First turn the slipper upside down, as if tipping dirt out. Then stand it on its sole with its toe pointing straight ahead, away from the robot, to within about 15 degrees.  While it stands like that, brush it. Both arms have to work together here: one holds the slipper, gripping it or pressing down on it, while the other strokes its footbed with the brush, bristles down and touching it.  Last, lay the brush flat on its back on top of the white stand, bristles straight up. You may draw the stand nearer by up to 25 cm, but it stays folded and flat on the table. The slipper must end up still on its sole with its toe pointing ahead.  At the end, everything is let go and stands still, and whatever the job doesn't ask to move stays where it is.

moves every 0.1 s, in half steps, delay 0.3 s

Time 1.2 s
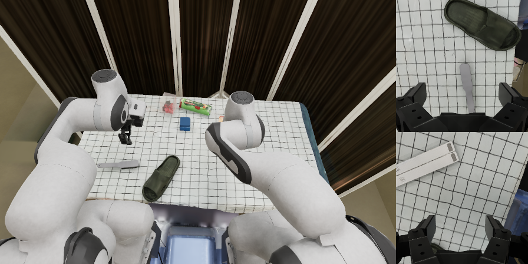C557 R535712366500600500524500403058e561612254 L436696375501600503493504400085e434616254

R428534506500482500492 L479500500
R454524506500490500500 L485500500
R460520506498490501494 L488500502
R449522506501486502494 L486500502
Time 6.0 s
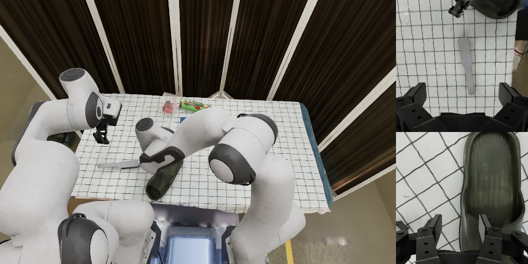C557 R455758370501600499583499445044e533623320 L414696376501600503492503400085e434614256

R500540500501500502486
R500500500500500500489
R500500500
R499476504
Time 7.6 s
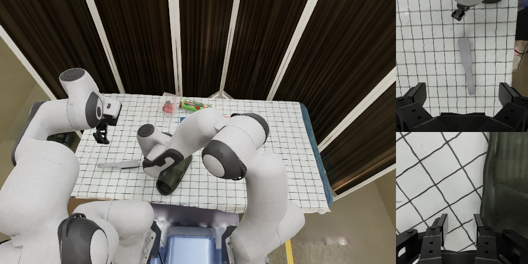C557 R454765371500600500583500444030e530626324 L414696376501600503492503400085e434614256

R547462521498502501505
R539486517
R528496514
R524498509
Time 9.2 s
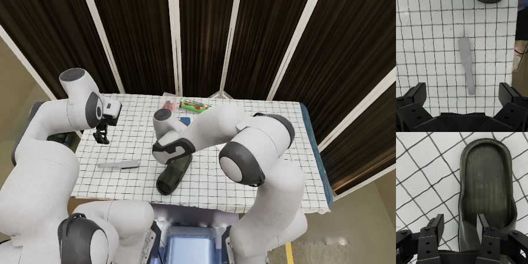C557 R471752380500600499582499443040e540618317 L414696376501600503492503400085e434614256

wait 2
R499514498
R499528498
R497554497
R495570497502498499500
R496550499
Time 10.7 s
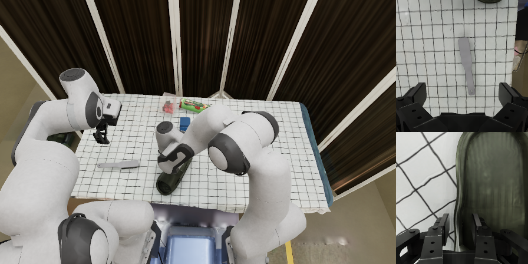C557 R471771378500600499583500444027e535626327 L414696376501600503492503400085e434614256

R501494502500500500491
R500486500500500500493
R500458500500500500493
R501432497499500498493
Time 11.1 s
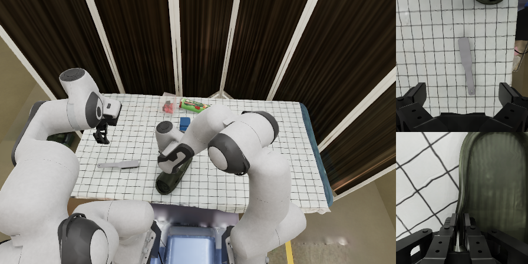C557 R471771378500600500583500444007e535626327 L414696376501600503492503400085e434614256

R501432497
R501450497
R501484497
R502496499
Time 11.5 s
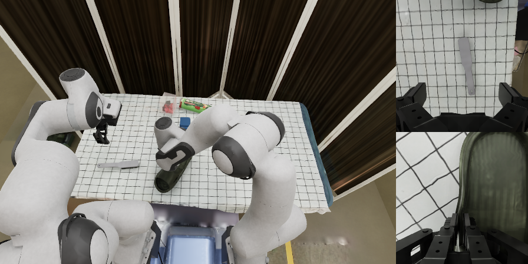C557 R471762379500600500583500443007e537622323 L414696376501600503492503400085e434614256

hold
hold
hold
hold
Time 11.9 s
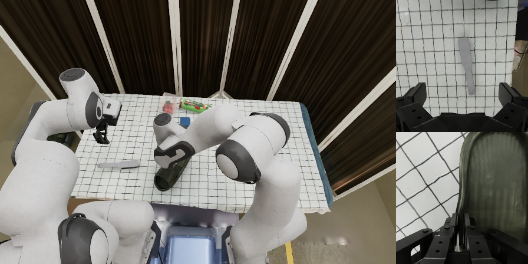C557 R471758379500600500583500444007e539620320 L414696376501600503492503400085e434614256

R503494501497502505493 L500502500500494500500
R504488501497504509493 L500506500500488500500
R509478501493510519493 L500514500498478501500
R510470499490516526493 L500520500498470501500
R510464499489518533493 L500524500499466503495
R511464501489518533493 L500524500499464503495
R510464497488516533493 L499524498499462503495
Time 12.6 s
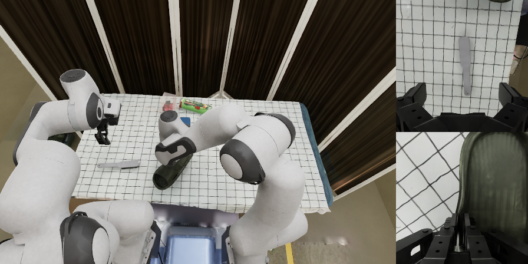C557 R472754379491600496579505438007e542618318 L414698376501600503505503400085e435614257

R508464499485516532493 L498524501498462501500
R511462503483516533493 L498524501498462501500
R511462501483516531493 L500524500498462501500
R510462499483516531493 L501522502499464503496
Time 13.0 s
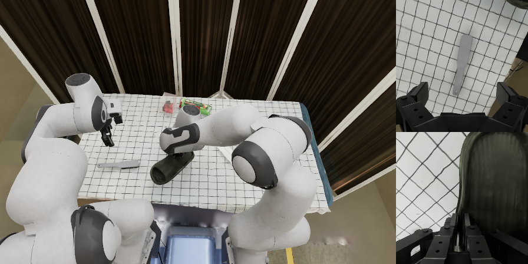C557 R474747379467594491567516427007e548615314 L413703375499600501532502405079e438613260

R511462501483516531493 L500522500499464503500
R513462500483514531493 L500524500499462503494
R513462502483514531493 L500524500498462501500
R515462501480514529493 L500524500498462501500
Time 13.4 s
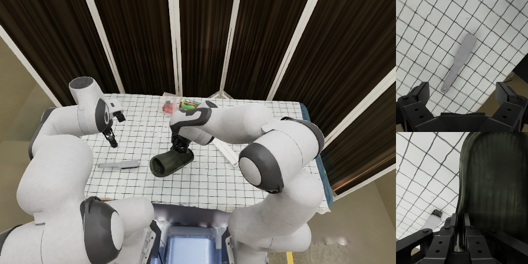C557 R476739380446583485553519417007e552613311 L412708375498600499557501418076e440612264

R515462501478512530493 L500524500498462501500
R516464503476510529493 L500524500499464503495
R514462506476512529494 L500524500499464503495
R514464506476510529494 L500524500499462503495
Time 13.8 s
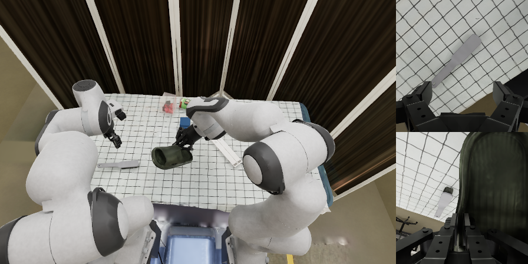C557 R479731380428566481539517410006e555612309 L412713375497600497578500437072e442610267

R516464503478508528494 L500524500498462501500
R518464505476508529494 L500524500498462501500
R519464507474508529494 L498522501498462501500
R518464505474504529494 L498524501499464503500
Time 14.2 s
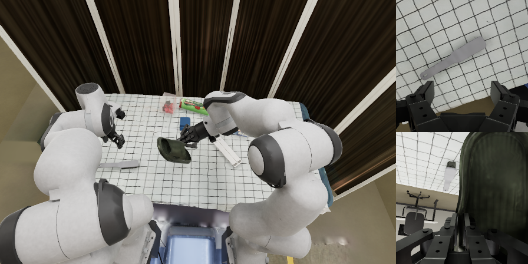C557 R481724381415548477530509405006e559612311 L411717375497600495591501458067e443610271

R519464507473504528494 L500524500499464503500
R520464508473504528494 L502524499498462501495
R521464506473502528494 L500522500498462501495
R521464506473500528494 L498524501499462498500
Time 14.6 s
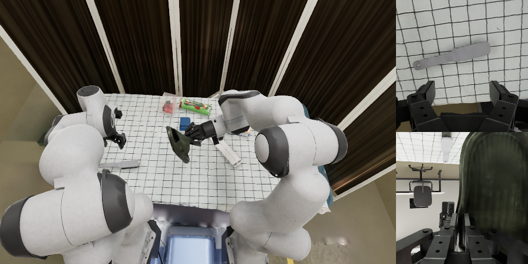C557 R485717382406525475525497403006e565615316 L411722375498600493599501485065e444609276

R521464508473498528494 L501524502499464498500
R523464507473498528494 L500524500499464498500
R523464507473498528494 L500524500499462498500
R525464507473496528494 L500524500499462498500
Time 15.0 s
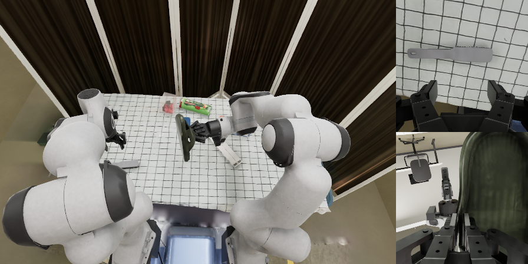C557 R490708383403497475526481405006e572619323 L410727375501600491599501516060e444608281

R525464507473494528494 L498524501499462498500
R526466509473492528494 L501522502499464498500
R526466509473492528494 L501524502499464498500
R526464509474492529494 L500524500499462498500
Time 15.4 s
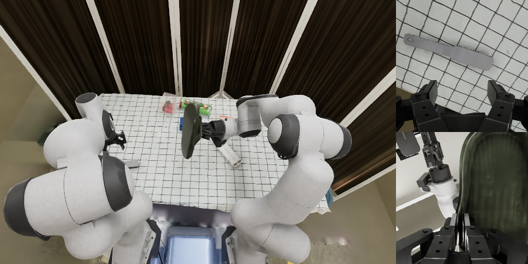C557 R495700384407472476533469411006e579625329 L410732375505600491590500543060e443607285

R526464509476492529494 L500524500499462498500
R528466508476488529494 L500524500499462498500
R528466508477488526494 L500524500497462499500
R528466510478486528494 L500524500499464498500
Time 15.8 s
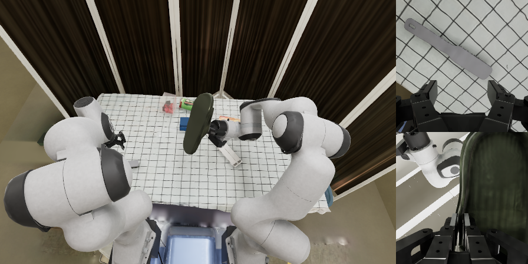C557 R500692386417449478545461420006e584631334 L409737375508599492575499567060e441607289

R528464508478486528494 L501522502499464498500
R528466508478486530494 L500524500499462498500
R528466508478486528494 L500524500499462498500
R528466508480484529494 L499524503499462498500
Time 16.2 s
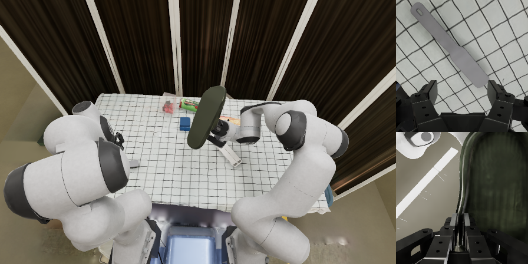C557 R505685387429432481558459430006e588637338 L409741375511599493556499583060e439607293

R528466510482482529494 L500524500499464498500
R526468509484482528494 L501524502499466498500
R524472509487484525494 L500520500499468498500
R518480505489488518494 L500514500499478498500
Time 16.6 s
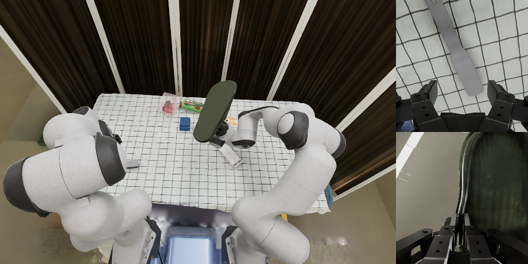C557 R512676389450414487575465444006e592643342 L408747375515599497527499596060e437607297

R514484504492492515494 L501510502500482500500
R514486504492492513494 L503510501500482500500
R511488503493492511494 L502510499500486500500
R508492504492494509494 L502508499499488498500
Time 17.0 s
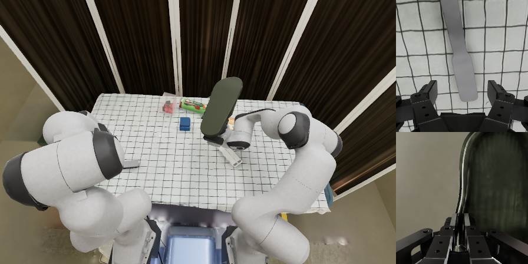C557 R517671390465407490585474454006e594647343 L408750375516599499509500600060e435607300

R509492501494494508494 L500506500499488498500
R508490504495494510494 L501506502500488500500
R508490504495494510494 L501506502500488500500
R505494503496494508494 L502506499500492500500
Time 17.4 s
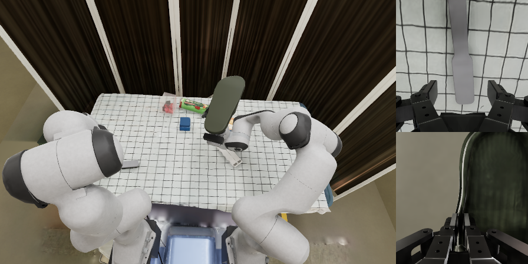C557 R519668391474404493589479460006e595648344 L408752375517599500497500600060e434607301

L502504499
hold
hold
hold
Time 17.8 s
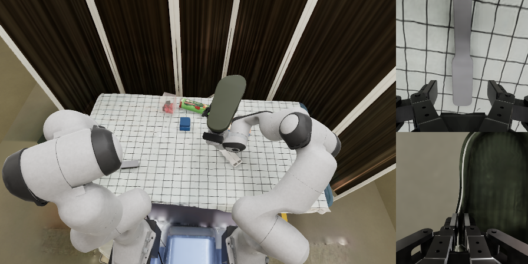C557 R521666391480402495591484463006e595649344 L407753375517599501491500600060e434608302

hold
hold
hold
hold
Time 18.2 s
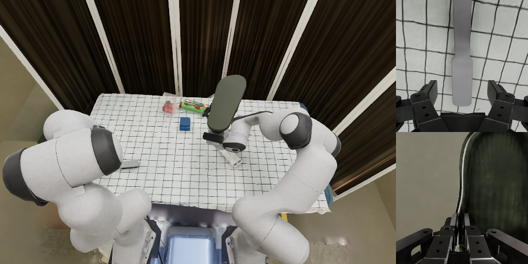C557 R521667391480402495592484464006e596649344 L408753375517599501490500600060e433608303

R504504499501500496494 L503514501
R508508499501498491494 L504528501
R520518498501496483494 L509554501
R526522496503494478494 L511566503
R517514495501496485494 L509544503
R515514495501496485494 L506532504
R515522493502492479494 L506528504
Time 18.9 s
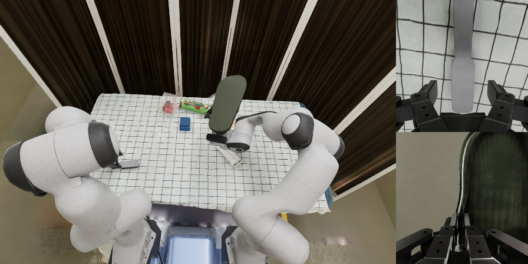C557 R522668391475403494591478465006e597649343 L408759375517599501490500600060e431609307

R529530493505492471494 L507534502500502500466
R537528497506492473494 L505528503500502500466
R528528495504492473494 L500504506500500500460
R523528493502494474494 L499498503500500500460
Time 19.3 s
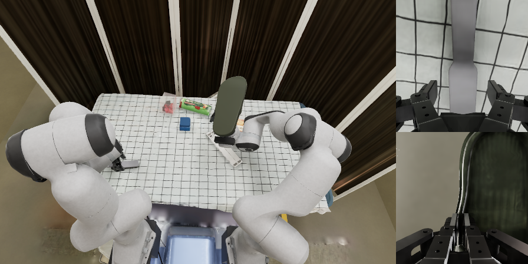C557 R527674390459409491588464469006e598645339 L410768375517599501490500600058e426612316

R527526493502494474494 L500498500500500500461
R530526495502494474494 L500498500500500500466
R528528495502494474494 L500476500500500500466
R525528494502494472494 L500454500500500500466
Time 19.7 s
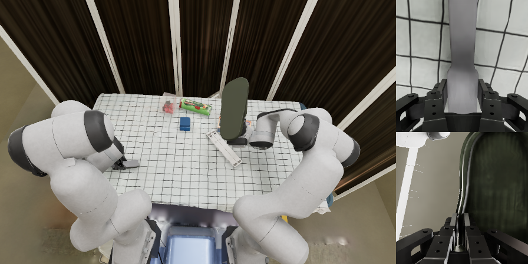C557 R533680389443419486581448472006e599641336 L411771375516599501490500600034e424613319

R527524493500494475494 L507432496499504498490
R525522494501494477494 L512428492499508498490
R518516496501496485494 L511450494500506500490
R518518496500496481494 L525468492498516501490
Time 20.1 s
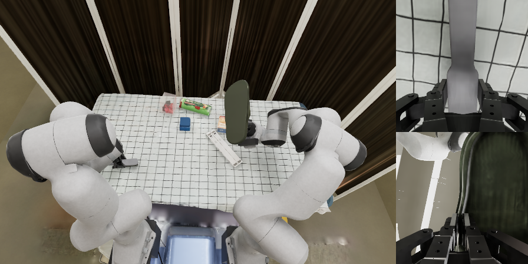C557 R538685388431430483572435475006e600639333 L411767376516599502490500600034e427611316

R522522495498496475494 L544480486498528501490
R530526495501496470494 L560482485500534500490
R529524493500496475494 L562484484501536502490
R525528494500496475494 L563494482500538500490
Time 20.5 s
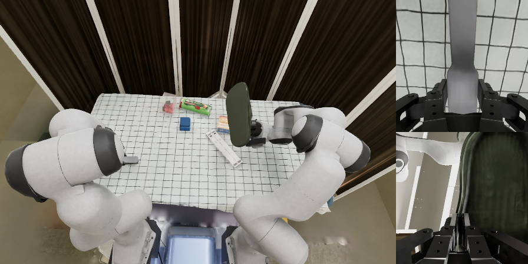C557 R543691387420443480560424477006e600636331 L415755374517599500501500600034e435608302

R525528494500496473494 L562494484500538500490
R528524495499496471494 L562490484500538500490
R528524495500496473494 L562490482500538500490
R525528492500496473494 L562492484499538498490
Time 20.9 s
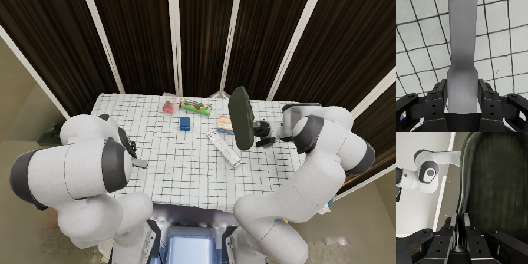C557 R549697386411460478544413479006e599633328 L428753371516599495529500596034e440607296

R525528492498498473494 L562494484499538498490
R525524494498498473494 L562492484500538500490
R525524494500498473494 L564492484500538500490
R525528494500498473494 L563492482500538500490
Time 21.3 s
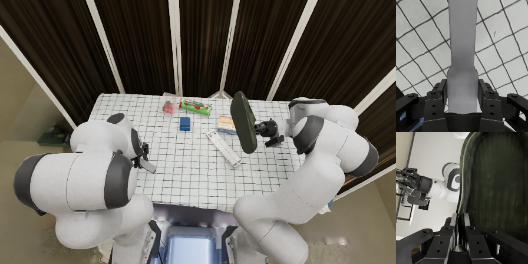C557 R554704385405479476526406480006e597630325 L441752368514599491555500583034e443607291

R523526495500500473494 L562492484500538500490
R525524492498500473494 L563492486500538500490
R525524492498500473494 L563490486500536500490
R523526493500500473494 L563492486500536500490
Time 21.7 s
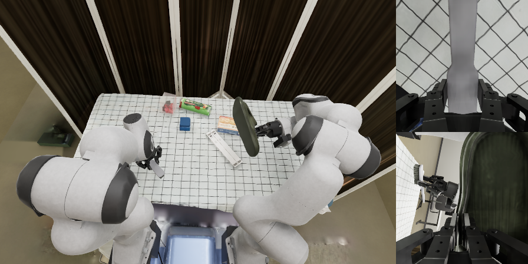C557 R560710384403498476507402481006e595627323 L454750364510599487577500564034e445607287

R523526495500502473494 L562492484500538500490
R523526493500502473494 L562492484500538500490
R522526491498502473494 L560492485500538500490
R523526493498502473494 L561492487498538501490
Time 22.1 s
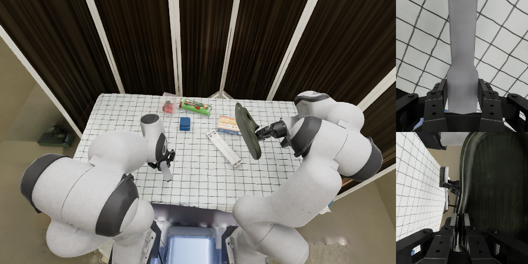C557 R566716383405518476487403482006e592624320 L467749361506599486592500540034e446608285

R521526493500502473494 L563494486498538501490
R523526493500504473494 L563494488500538500490
R522526491500504473494 L563494486500538500490
R522526491500504473494 L558492486500538500490
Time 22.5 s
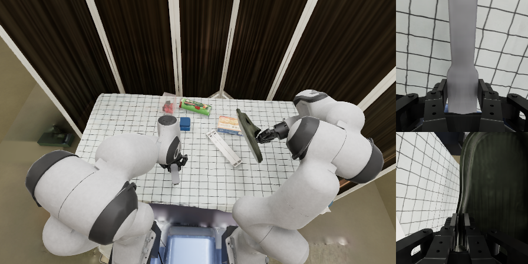C557 R571722381410536477467407483006e588620317 L480747358502599484599500512034e447608285

R521526493500504473494 L556492486498538501490
R521524493500504473494 L544494488498538501490
R522526491500506473494 L536496488498538501490
R522526491500506473494 L526496490500538500490
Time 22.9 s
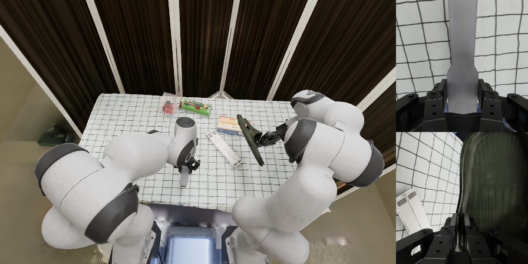C557 R576729380418554479449416485006e584617313 L493746355498599485599500483034e448608287

R520526491502506474494 L525496486500538500490
R521526493502504474494 L523496486500538500490
R523526493502506472494 L524496488500538500490
R522526491502506472494 L524498490500538500490
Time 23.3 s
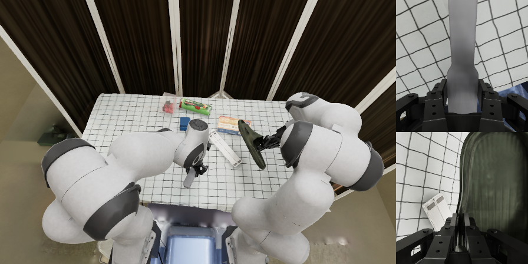C557 R581735379430569482432428487006e580614310 L501745352494599486590500456034e448608289

R520526491502508474494 L524498488501540502490
R520526491502508474494 L523496486501540502490
R523526493502508474494 L524496488500538500490
R521526493502506474494 L524496488498538501490
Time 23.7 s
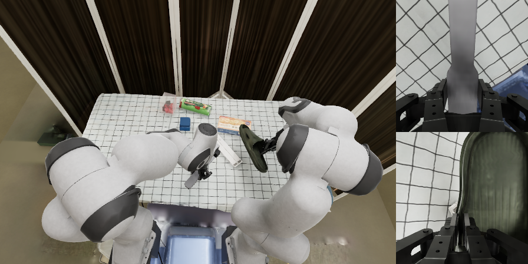C557 R586741378444582486419443489006e576612306 L506745349490599489573500432034e449608289

R520526491502506474494 L524496488498538501490
R523526493504508473494 L525496488500538500490
R522526491504508473494 L524496488500538500490
R522526491504508473494 L524498488500538500490
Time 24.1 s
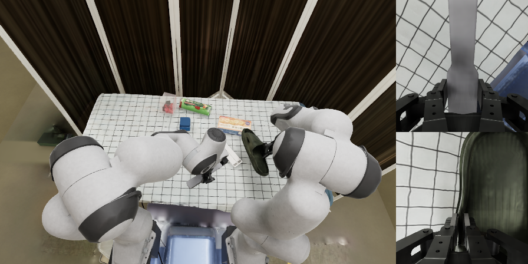C557 R591747376460591490409459493006e573611304 L510744346487599492550500414034e449608289

R520528491504508473494 L524498490500538500490
R521526493506508473494 L524496490500538500490
R521526493506508473494 L524496488500538500490
R521534493505508475494 L526496490500538500490
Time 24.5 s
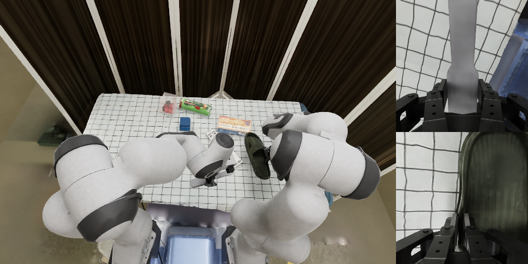C557 R596753375478597495403477497006e571610303 L516744343486599496524499403034e450608290

R519544494504508480494 L526498490500538500490
R513552496503504489494 L524498490500534500490
R508548499500502494494 L518498492500528500490
R504536501 L515498493500524500490
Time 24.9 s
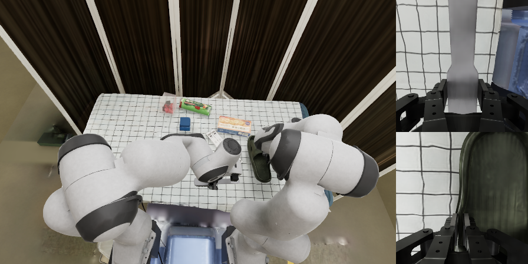C557 R600759374495600499400495502006e572611305 L521743341485599500495499400034e451608290

R503518503 L508498498500514500490
R503510501502502499514 L513498496502518499490
R503510501501500497506 L517498495502526499490
R502512499500500500506 L518498492500524500490
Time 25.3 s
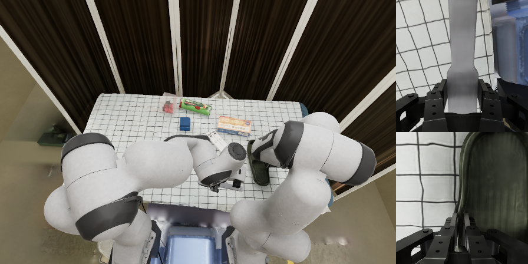C557 R602768373499600500400499503006e576614312 L524743339485599503476499403034e451608291

R502508499500502500513 L513498494498520501490
R503500501500502500517 L510498499500518500490
R501500502500500500514 L511498496500520500490
R499500498500500500505 L511500494500516500490
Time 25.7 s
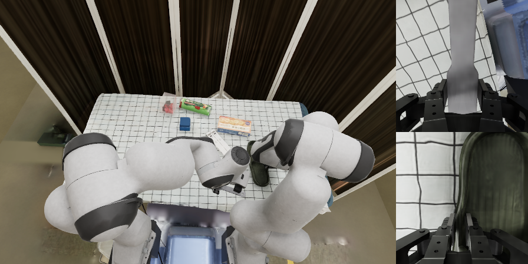C557 R602771373500600500400500503013e577616314 L527742337487599506460500408034e452608291

L510500497500512500490
L510498499500512500490
L506498498500508500490
hold
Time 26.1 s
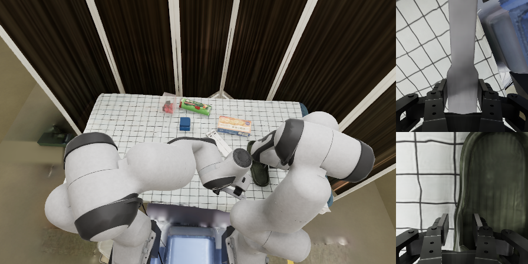C557 R602771373500600500400500504029e578616314 L529742336487599507449500414034e452608291

hold
hold
hold
R500484500 L513502506500506500490
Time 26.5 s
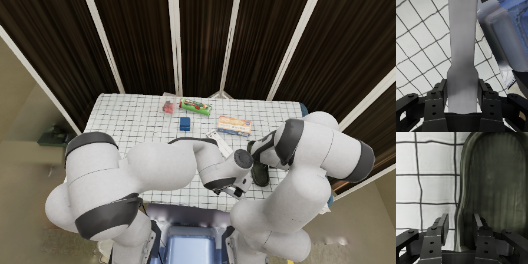C557 R602771373500600500400500504029e577615314 L530742336488599507445500416034e452608292

R500468500499500503500 L524502509500512500490
R497442503496500508500 L547506516500520500490
R496430506495498510500 L557508522500526500490
R498446507498498507500 L547508516500518500490
R494464513496500514494 L546508519500520500490
R487476519494498521494 L555506520503528501490
